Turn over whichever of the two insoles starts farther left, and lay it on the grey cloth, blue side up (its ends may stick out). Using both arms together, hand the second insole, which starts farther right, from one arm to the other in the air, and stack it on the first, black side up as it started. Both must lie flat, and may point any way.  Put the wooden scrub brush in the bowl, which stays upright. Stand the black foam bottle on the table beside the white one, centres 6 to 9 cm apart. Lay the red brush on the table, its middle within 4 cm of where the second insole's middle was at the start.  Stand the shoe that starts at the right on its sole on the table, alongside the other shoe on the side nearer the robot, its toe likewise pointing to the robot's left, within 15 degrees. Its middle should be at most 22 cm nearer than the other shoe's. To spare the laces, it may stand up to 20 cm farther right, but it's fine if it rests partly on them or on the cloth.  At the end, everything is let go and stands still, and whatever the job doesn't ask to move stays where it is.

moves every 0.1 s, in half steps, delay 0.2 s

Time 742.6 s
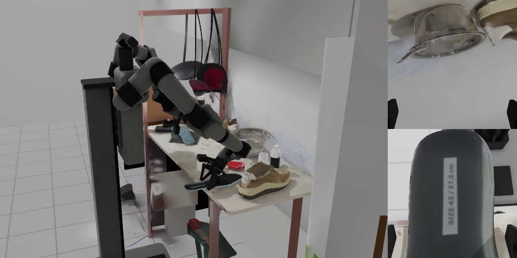C520 R512710636443580481469500595088e505618601 L511662708574552541465478591089e438586756

R502502498500500500495
R502500500500500500490e503494508
R500500500498500500490e503494508
R500502500500500500490
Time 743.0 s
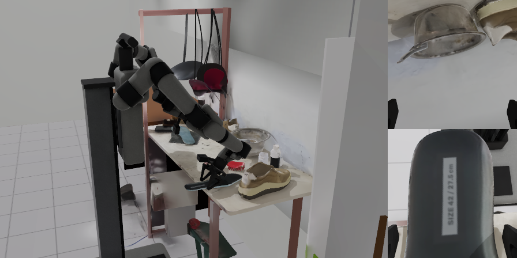C520 R512710636443580482469500595083e505618601 L511662708575552541465478591089e438586756

R501500506500500500490
R500500502500500500490
R500500502500500500490
R500500502500502500490
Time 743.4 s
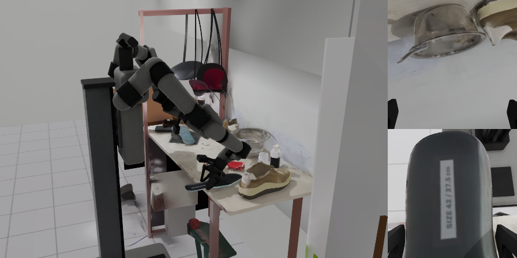C520 R512711635443580481469500595072e505618601 L511662708575552541465478591089e438586756

R500500500500502500505
hold
R500496498
R502492500
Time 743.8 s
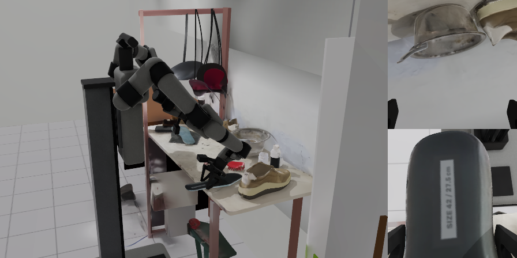C520 R512711636443580481469500595070e505617601 L511662708575552541465478591089e438586756

R502488500
R500488500
R500488498
R500488500
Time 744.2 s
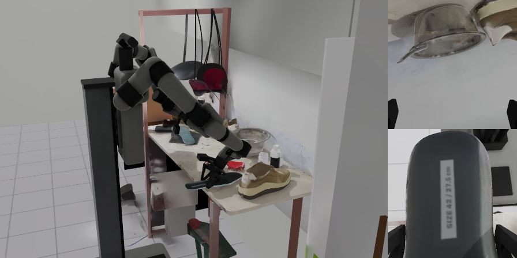C520 R512710636443580482469500595071e505617601 L511662708575552541465478591089e438586756

R500488500
R500490498
R497490496
R497488496
